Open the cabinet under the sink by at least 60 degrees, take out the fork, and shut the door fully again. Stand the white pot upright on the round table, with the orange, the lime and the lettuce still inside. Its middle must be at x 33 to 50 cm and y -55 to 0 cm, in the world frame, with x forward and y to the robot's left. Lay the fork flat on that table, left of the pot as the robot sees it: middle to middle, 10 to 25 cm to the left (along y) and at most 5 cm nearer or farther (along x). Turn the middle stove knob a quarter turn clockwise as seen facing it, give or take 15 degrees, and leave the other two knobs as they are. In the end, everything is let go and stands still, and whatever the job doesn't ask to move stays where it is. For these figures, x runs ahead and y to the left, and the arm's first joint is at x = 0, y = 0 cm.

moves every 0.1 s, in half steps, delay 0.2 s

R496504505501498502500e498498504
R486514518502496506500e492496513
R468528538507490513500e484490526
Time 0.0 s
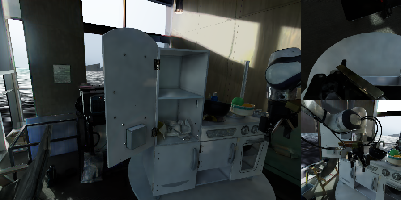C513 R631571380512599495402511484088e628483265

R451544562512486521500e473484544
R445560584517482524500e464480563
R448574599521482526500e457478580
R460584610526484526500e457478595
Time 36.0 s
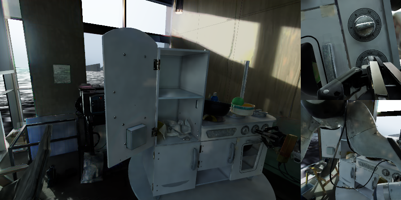C513 R659587444455496589519402505013e634494337

R508488477502498506500
R513482456
R513474436503494498500
R509468420504490492500
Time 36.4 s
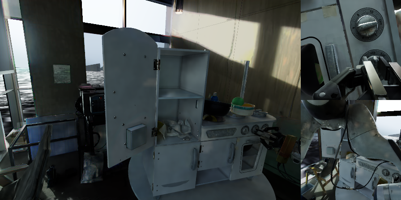C513 R660588444455496589521403506023e635495337

R500452428509482479500
R491436443513474466500
R481418460518462450500
R477406472523454439500
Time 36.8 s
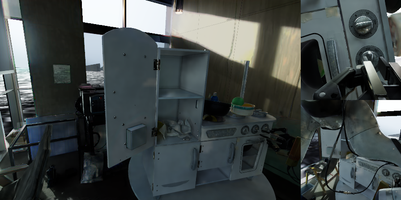C513 R663586437451497587517402506023e636494335

R479400481524448431500
R480402482525446425500
R480406482524444424500
R480410482526444423500
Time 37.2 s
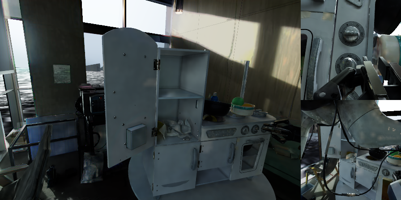C513 R661574435433506574488401497023e637491329

R483414483525444421500
R486418483525444421500
R488420487525444421500
R491422487526444420500
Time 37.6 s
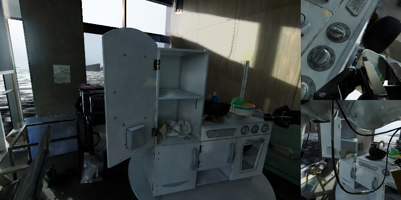C513 R658559434420528553454415475023e635488324

R491430494526446420500
R490438503526446420500
R487450517526446420500
R483458527526444420500
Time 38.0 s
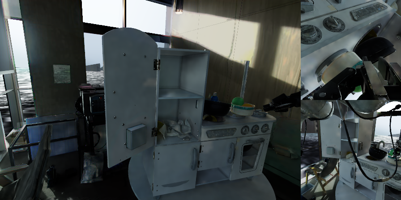C513 R655549434421550537438437453023e633486322

R479470540527444421500
R476480549527444421500
R481486548526450430500
R484490546523456436500
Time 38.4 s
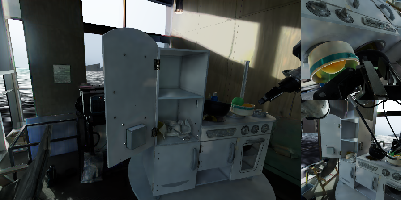C513 R650543439437573524436468430023e629485322

R496492535518466450500
R505494524514474461500
R514494512510482473500
R521496505507488483500
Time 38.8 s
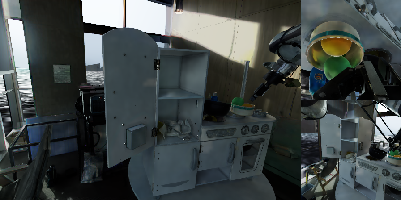C513 R644542446455587520446492416023e626485323

R523496501506492488500
R522496499506496491500
R522496499506496491500
R522496499506496491500
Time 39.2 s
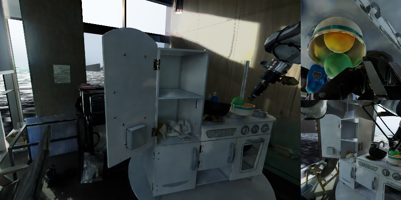C513 R644542447459589520450496413023e625486323

R516496498503496493500
R509496496
R505496497e506496491
R500498497
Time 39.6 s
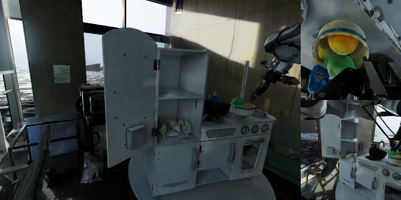C513 R646542447461590521451499413023e625486323

R498498497
R498496497
R498496497
R496498498
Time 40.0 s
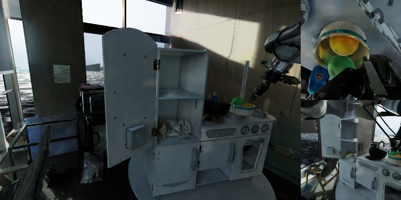C513 R647542447462590520452500412023e625486323

hold
hold
hold
hold
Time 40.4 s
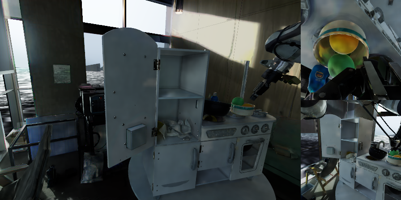C513 R647541447462590521452500412023e626485323

hold
R492500499500510500500
R484500499500518500500
R473504500501526502500
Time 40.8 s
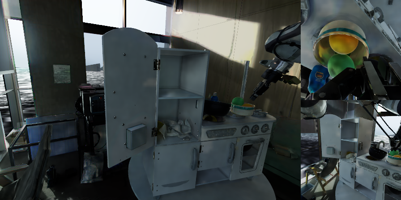C513 R647541447462590521451500413023e626485322

R463508500501528502500
R460524502501522502500
R462538502501514502500
R467550506500506500500
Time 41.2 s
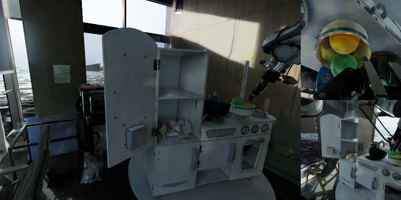C513 R644542449465590526441500419023e625484319

R474558509
R477558512
R479558515
R480552517
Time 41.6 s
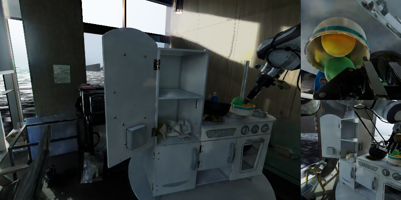C513 R639548450466590527438500421023e624483318

R482548520
R488534518
R493520515
R495510513
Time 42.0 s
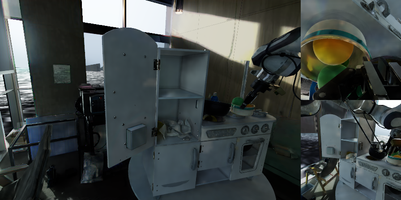C513 R637556451467591526438500422023e623483318

R497506512
R495504511502500503476
R495504511502500503476
R497506510502500503479
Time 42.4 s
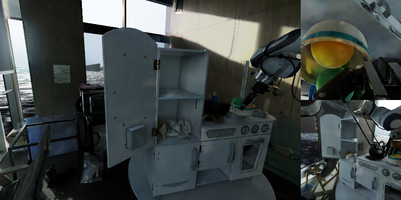C513 R637557451467591526438500422022e623484319

R499506508501500502490
R501506504501500502492
R502506503500498500492
R504494502500498500492
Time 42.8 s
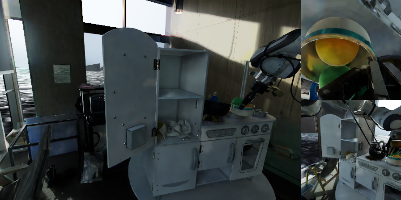C513 R636557452466590528437500422008e623484319

R504482499
R511466492
R517450486
R518444480
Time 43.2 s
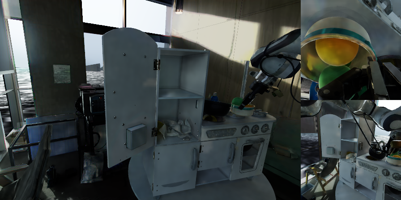C513 R636557452466590528437500422008e623484319

R516442474
R509452474
R504462475
R503470476
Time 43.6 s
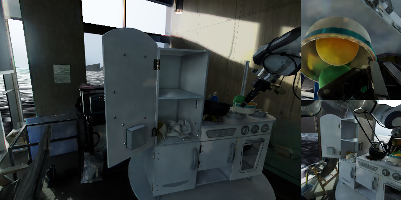C513 R638553452466589529437501422007e623484319

R504476478
R504478482
R503484488
R504492492
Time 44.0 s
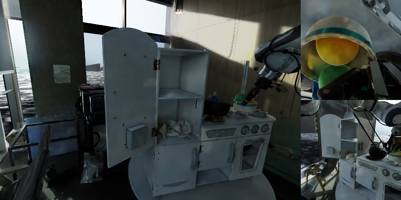C513 R638550450465589528438501421007e624483318

hold
hold
R500504503
R498504504
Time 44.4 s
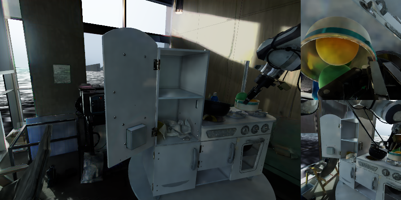C513 R639548449466590527438500422007e624483316

R498504504
R498504504
R500504503
R502504503
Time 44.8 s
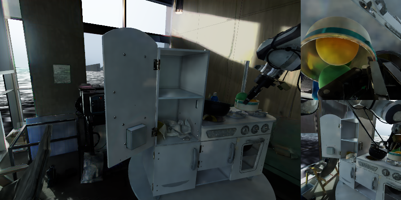C513 R639548449465590527438500422007e624483316

R502504503
R502502503
hold
hold
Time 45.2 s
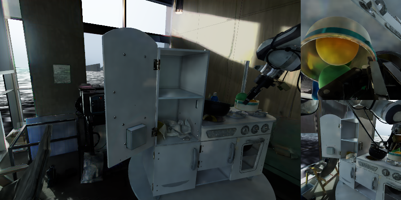C513 R639549449466590527438500422007e624483316

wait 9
R503500483
R507500465
R514500426
R518498388
R523492346
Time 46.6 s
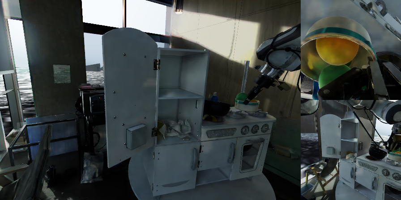C513 R640549448466590527438500422007e625482315

R523490316
R518504305503502505492
R511522303505502507492
R499562331506500505492
